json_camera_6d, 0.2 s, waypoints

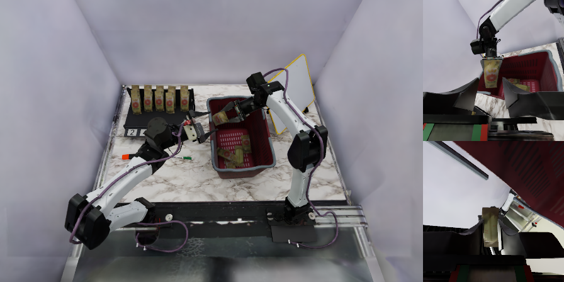R 37 -89 828, -89 38 25, 41 91 6, 31. L -2 -69 758, 92 -38 12, 38 92 3, 60. Camera 957, 0 -50 -87
{"right": {"position": [0.037, -0.089, 0.828], "rotation": [0.207, -0.161, 0.965, 0.406, 0.911, 0.065], "gripper": 0.031}, "left": {"position": [-0.002, -0.069, 0.758], "rotation": [0.124, -0.016, -0.992, 0.384, 0.923, 0.034], "gripper": 0.060}}

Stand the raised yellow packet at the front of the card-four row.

{"right": {"position": [0.036, -0.092, 0.814], "rotation": [0.198, -0.125, 0.972, 0.404, 0.914, 0.035], "gripper": 0.026}, "left": {"position": [-0.001, -0.069, 0.756], "rotation": [0.131, -0.002, -0.991, 0.402, 0.914, 0.052], "gripper": 0.061}}
